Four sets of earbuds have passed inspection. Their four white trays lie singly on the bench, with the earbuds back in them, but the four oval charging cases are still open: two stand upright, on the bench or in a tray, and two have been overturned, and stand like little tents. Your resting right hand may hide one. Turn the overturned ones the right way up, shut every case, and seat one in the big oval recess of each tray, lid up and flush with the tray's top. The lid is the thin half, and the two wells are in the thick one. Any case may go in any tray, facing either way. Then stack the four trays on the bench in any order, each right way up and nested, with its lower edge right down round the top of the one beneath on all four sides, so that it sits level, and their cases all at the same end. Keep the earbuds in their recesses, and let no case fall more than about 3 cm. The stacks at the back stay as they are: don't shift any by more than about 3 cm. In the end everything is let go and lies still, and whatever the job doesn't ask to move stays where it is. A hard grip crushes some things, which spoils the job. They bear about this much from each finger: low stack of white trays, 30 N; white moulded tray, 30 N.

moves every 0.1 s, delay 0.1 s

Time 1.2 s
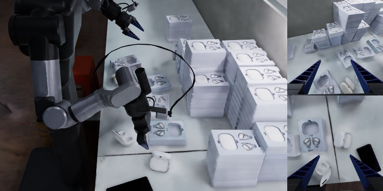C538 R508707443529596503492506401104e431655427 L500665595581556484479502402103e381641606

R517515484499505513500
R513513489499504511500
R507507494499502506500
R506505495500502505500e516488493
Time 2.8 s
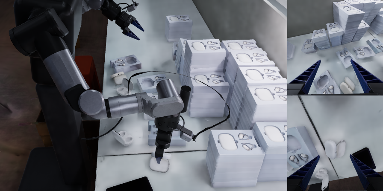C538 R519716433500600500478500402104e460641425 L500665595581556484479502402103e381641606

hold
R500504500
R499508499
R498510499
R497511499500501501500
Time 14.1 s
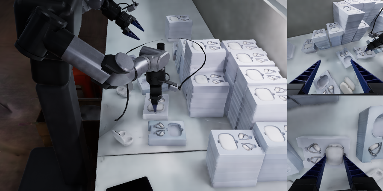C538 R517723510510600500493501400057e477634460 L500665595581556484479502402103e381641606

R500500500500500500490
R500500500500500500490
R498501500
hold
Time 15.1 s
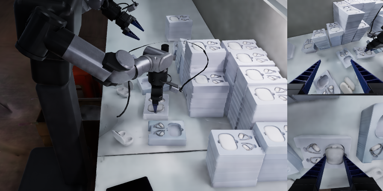C538 R516724510504600500493500400056e477633464 L500665595581556484479502402103e381641606

R502503498500501503490
R501503498
R500500500
hold
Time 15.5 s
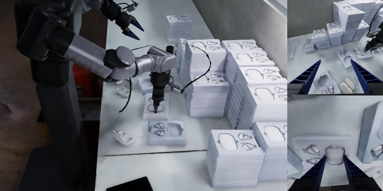C538 R516724510500600500492500400056e478631467 L500665595581556484479502402103e381641606

hold
hold
hold
R500501499500500500514
R500501499500500500508
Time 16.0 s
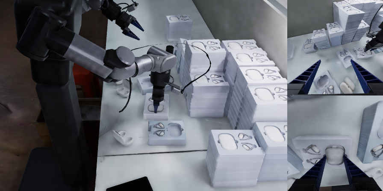C538 R517724510500600500492500400057e478631467 L500665595581556484479502402103e381641606

R500500499500500500506
hold
hold
hold
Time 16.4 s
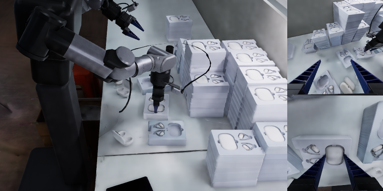C538 R517724510500600501492501400063e478631467 L500665595581556484479502402103e381641606

R500496499
R500492499
R500484501
R500479502
R502485503
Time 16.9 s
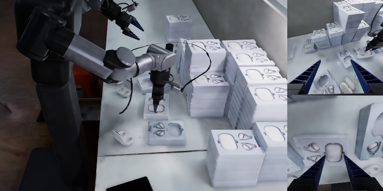C538 R516721509500600500492500400063e478631465 L500665595581556484479502402103e381641606

R501494503
R500498502
R500498501
hold
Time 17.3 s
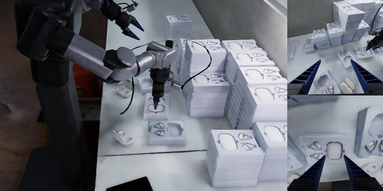C538 R516718510500600500492500400063e479630464 L500665595581556484479502402103e381641606

hold
hold
R500501498e501499498
R500503492500502500500e501500493
R500504490e501500492
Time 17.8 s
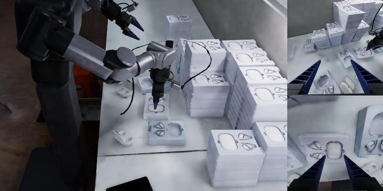C538 R516718509500600501491501400063e479630463 L500665595581556484479502402103e381641606

R499503494e500500496
hold
hold
hold
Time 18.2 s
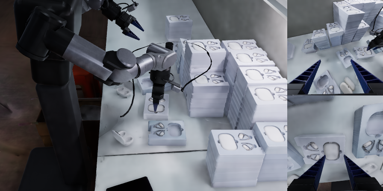C538 R516719507500600500490500400063e479630461 L500665595581556484479502402103e381641606

hold
R500503500500500500523
R500505500500500500523
R499506500499500500514
R499506501
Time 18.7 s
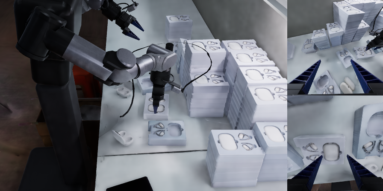C538 R516720507500600500490500401085e479630461 L500665595581556484479502402103e381641606

R500505501
R500504501
R500504501
R499504501
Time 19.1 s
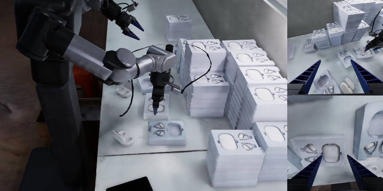C538 R516722507500600500490500401086e479631462 L500665595581556484479502402103e381641606

R499504500
R499505500
R500506500e502497502
R499506500e502496502
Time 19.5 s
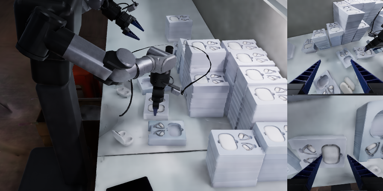C538 R516724507500600500490500401086e478631463 L500665595581556484479502402103e381641606

R502505497
R501504498
R501502499
hold
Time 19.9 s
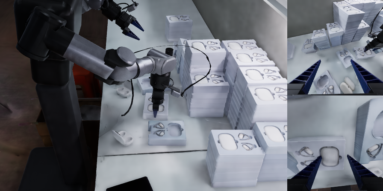C538 R516726506500600500490500401086e479630463 L500665595581556484479502402103e381641606

hold
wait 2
R499500501501500500493
R499500501501500500493
R500500500500500500486
